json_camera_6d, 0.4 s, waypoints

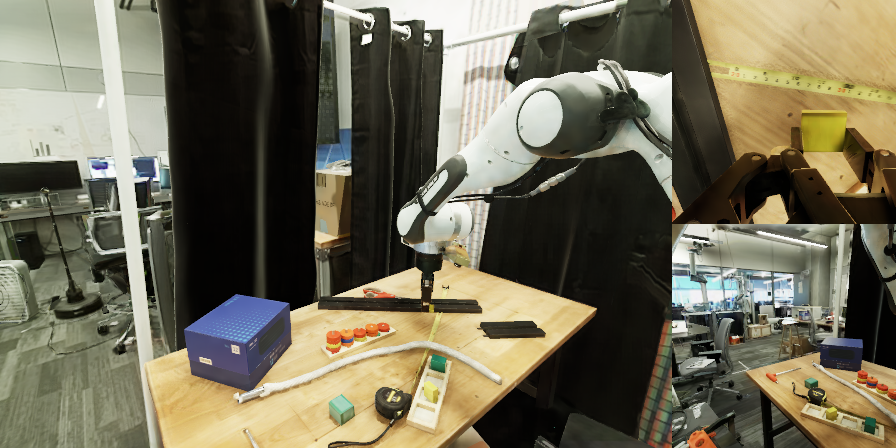R 259 234 943, 2 98 22, -28 22 -93, 31. Camera 532, -2 -97 -24
{"arm": {"position": [0.259, 0.234, 0.943], "rotation": [0.959, 0.040, -0.281, -0.283, 0.218, -0.934], "gripper": 0.031}}

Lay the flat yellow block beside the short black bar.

{"arm": {"position": [0.349, 0.276, 0.914], "rotation": [0.995, -0.044, 0.085, 0.093, 0.235, -0.968], "gripper": 0.018}}
